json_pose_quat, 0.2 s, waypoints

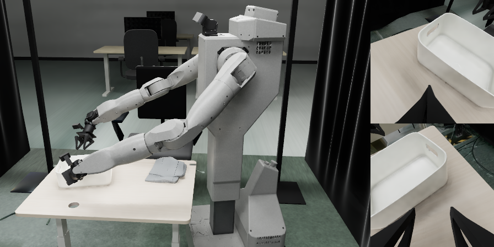R 790 -173 110, 30 77 -57, 82 -51 -25, 50. L 783 177 114, 34 -76 -56, -80 -54 25, 0. Base. Camera 448 1735 930, -12 -93 -34, -99 13 0
{"right": {"position": [0.790, -0.173, 0.110], "rotation": [0.318, -0.799, -0.380, -0.341], "gripper": 0.050}, "left": {"position": [0.783, 0.177, 0.114], "rotation": [0.311, 0.806, -0.362, 0.351], "gripper": 0.000}, "base": [0.000, 0.000, 0.000]}

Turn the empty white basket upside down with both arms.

{"right": {"position": [0.790, -0.173, 0.096], "rotation": [0.318, -0.799, -0.380, -0.340], "gripper": 0.052}, "left": {"position": [0.783, 0.177, 0.100], "rotation": [0.311, 0.806, -0.362, 0.350]}}
